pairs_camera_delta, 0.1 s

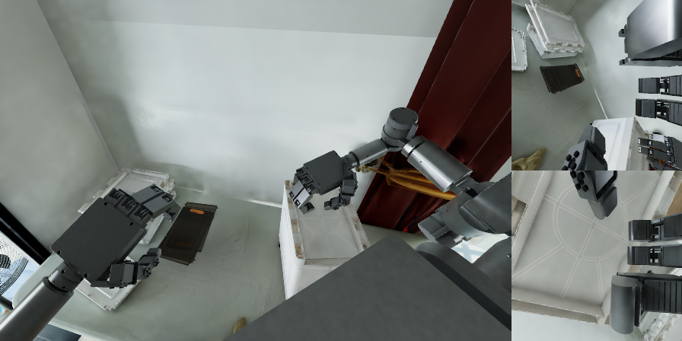R 181 105 728, 7 79 60, 98 4 -17, 28, tips -61 -72 133, -64 -104 128, -40 -122 128, -6 -90 64. L -205 128 509, 22 42 88, 15 -91 39, 60, tips -58 77 133, -67 142 127, -47 171 130, -11 105 32. Base. Head -30 41. Camera 931, 0 -76 -66

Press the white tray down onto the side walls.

R: position x=+13 y=+1 z=+0 rotation rx=+0.0 ry=+1.3 rz=+1.7 grip=+2 thumb thumb_x=+0 thumb_y=+0 thumb_z=+0 index index_x=+0 index_y=+0 index_z=+0 middle middle_x=+0 middle_y=+0 middle_z=+0 ring ring_x=+0 ring_y=+0 ring_z=+0 | L: rotation rx=+0.1 ry=-0.1 rz=+0.0 grip=+3 thumb thumb_x=+0 thumb_y=+1 thumb_z=+0 index index_x=+0 index_y=-1 index_z=+0 middle middle_x=+0 middle_y=-1 middle_z=+0 ring ring_x=+0 ring_y=+0 ring_z=+0
